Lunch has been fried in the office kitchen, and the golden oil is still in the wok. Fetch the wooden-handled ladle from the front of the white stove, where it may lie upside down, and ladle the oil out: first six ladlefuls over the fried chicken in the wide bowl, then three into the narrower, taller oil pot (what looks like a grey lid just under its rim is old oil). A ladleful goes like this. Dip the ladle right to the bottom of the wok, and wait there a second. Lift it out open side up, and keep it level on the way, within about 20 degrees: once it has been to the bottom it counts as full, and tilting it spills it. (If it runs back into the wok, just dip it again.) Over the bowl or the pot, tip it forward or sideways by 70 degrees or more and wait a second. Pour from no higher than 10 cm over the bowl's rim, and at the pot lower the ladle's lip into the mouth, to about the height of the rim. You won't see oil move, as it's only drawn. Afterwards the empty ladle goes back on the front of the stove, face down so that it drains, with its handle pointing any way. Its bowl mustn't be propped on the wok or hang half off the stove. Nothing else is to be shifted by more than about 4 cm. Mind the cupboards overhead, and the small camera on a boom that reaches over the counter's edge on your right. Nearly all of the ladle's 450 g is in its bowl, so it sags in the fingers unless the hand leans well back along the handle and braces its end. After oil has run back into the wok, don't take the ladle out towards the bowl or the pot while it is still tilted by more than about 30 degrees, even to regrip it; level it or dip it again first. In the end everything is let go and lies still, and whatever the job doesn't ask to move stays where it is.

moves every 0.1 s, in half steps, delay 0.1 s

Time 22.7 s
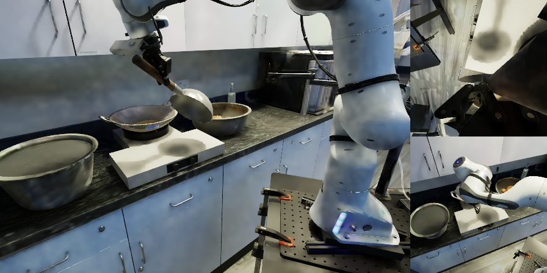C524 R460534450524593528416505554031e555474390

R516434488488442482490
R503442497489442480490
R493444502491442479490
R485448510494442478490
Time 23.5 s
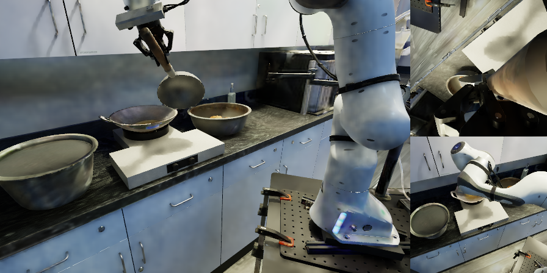C524 R460519449524592531403523504031e554474390

R459474530503446472490
R456478532505446472490
R456482534507446473490
R453486535509446473490
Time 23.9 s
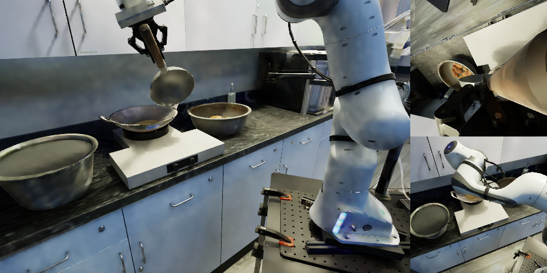C524 R455516453526589537409535479031e547479391

R455490536512448472490
R457494536513448473490
R457500538516448471490
R455506544517448474490
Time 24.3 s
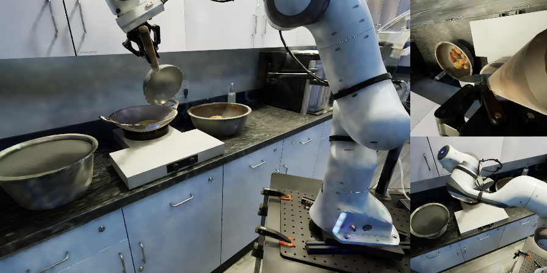C524 R450517457527584547423548459031e542483392

R452510547519446474490
R455518552519446474490
R461524554522446473490
R469534556524448471490
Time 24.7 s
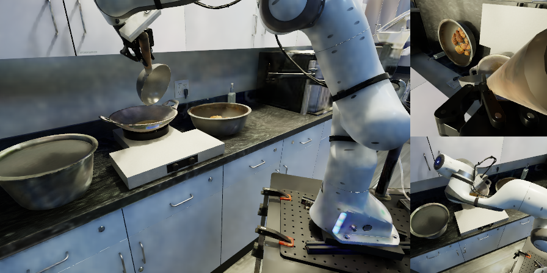C524 R444520464525576560444562445031e539485392

R474540557526448472490
R484548562529448470490
R491554566529448470490
R502560565529452470490
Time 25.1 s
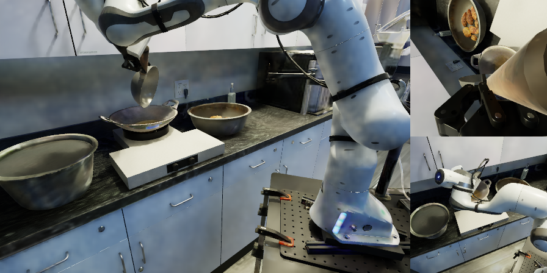C524 R439527471521566572464574443031e539485392

R511564561527454470490
R513546543521464477490
R514550533520466478490
R514554526520466478490
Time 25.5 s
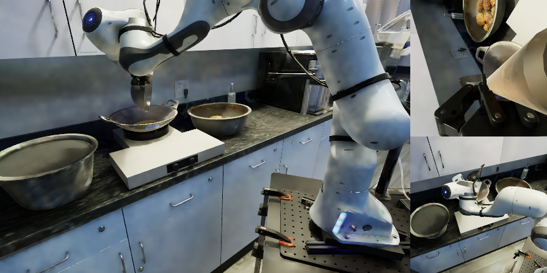C524 R439539482516553583487585448031e540484393

R513554522520468478490
R515566514519470476490
R514576508519472474490
R510574503518474478490
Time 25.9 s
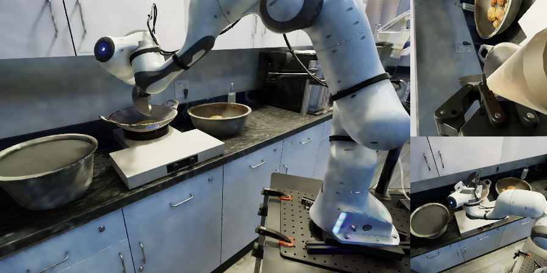C524 R440548486513544589505589456031e540485394

R505578495522472473490
R503580490525472469490
R502570484528470464490
R501562482529470462490
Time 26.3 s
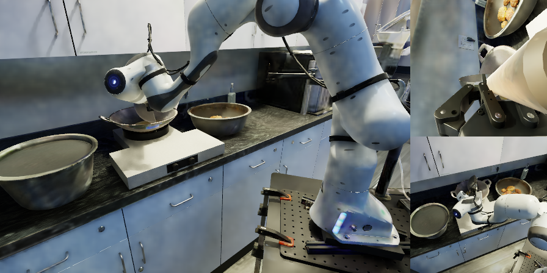C524 R441560487509532594525591467031e538487393

R503544482529472460490
R507534483528474458490
R512530485528476456490
R516528486527476453490
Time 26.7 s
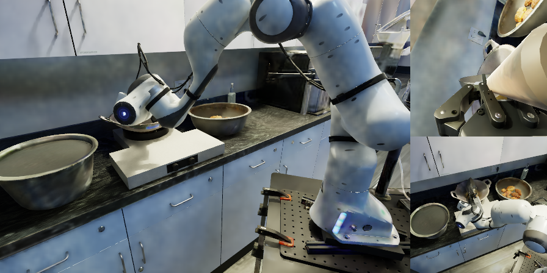C524 R439566485500517599546588485031e534490391

R518528486527478451490
R520528487527478451490
R521528489527478451490
R523530490528478449490
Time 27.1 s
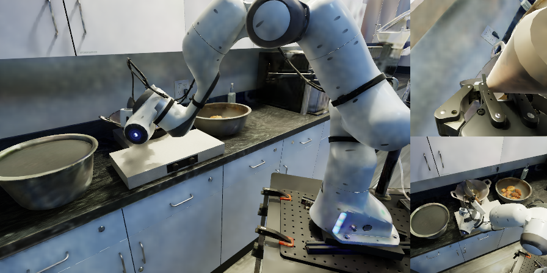C524 R439568484492503600565576503031e532491389

R525530490526478449490
R526532488526478449490
R526532486526480449490
R530532489526480449490
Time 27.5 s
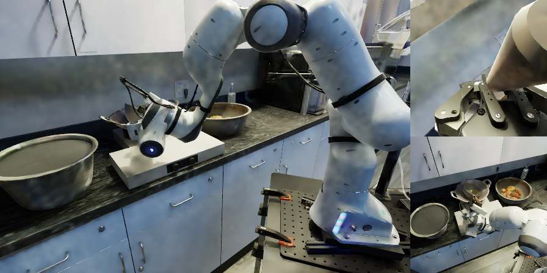C524 R439570483480491598579557522031e531492388

R531534492524480448490
R533536492525480446490
R533538492522484450490
R536538491521486454490
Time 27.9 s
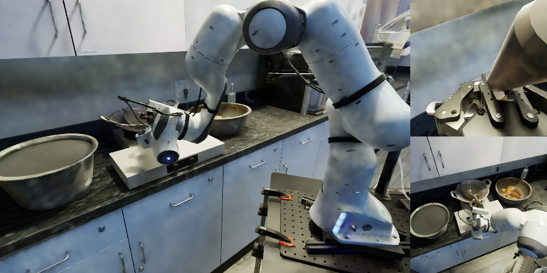C524 R439570483468482593586535537031e531493387

R534538490515488460490
R532536490511490466490
R530534489505492474490
R530532489501496482490
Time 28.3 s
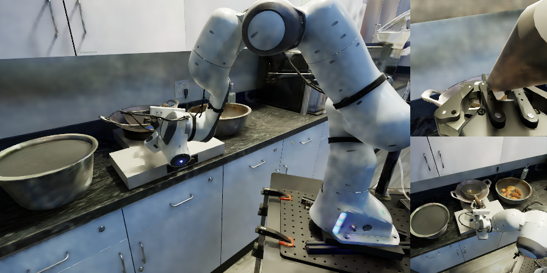C524 R440571483461479589588520543031e531493387

R529530491497498487490
R529530491497500489490
R527530491496500491490
R527530491496500491490
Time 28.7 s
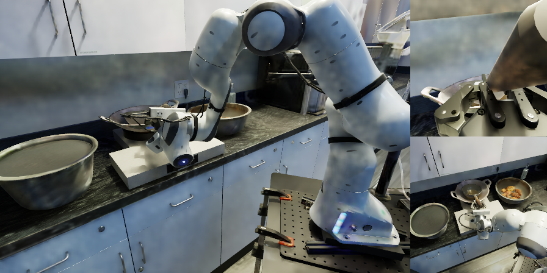C524 R440571483459478589588516545031e531493386

R527528493494500490490
R522522494496500493490
R515512498495500497490
R510508501
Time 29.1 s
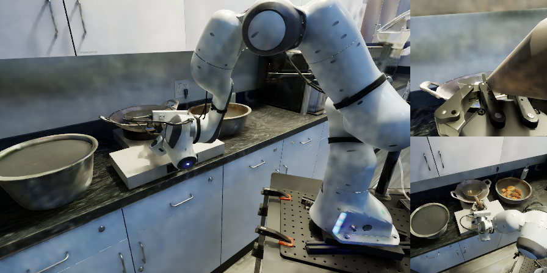C524 R443574482458480588588513545031e531492386

R506506500
R502506501
R499506502
R498508501
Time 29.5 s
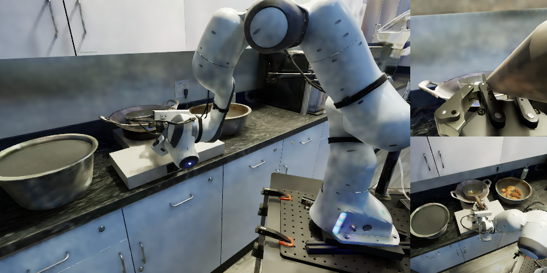C524 R444574482458480589588513545031e532491386

R498508501
R498508501
R498508501
R499506504
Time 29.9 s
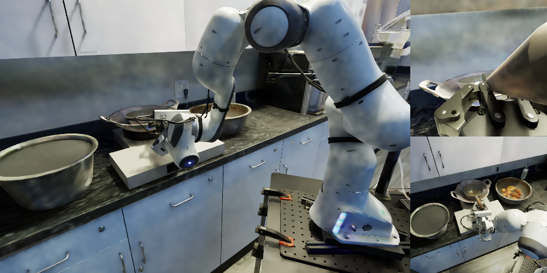C524 R444574482458481589588514545031e532491386

R499506504
R499506504
R499506504
R499506504
R499504504
R499504504
R499504504500502500533
